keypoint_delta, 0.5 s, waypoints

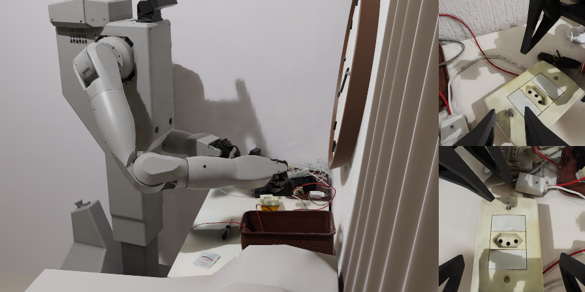R 190 811 1702, -4 71 71, 100 0 6, 89. L 167 806 1785, 71 46 -52, -59 0 -81, 27. Camera 895, 0 34 94, 100 0 0

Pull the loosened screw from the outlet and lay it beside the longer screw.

R497522507499498502500500499 L513515490504499504498499497
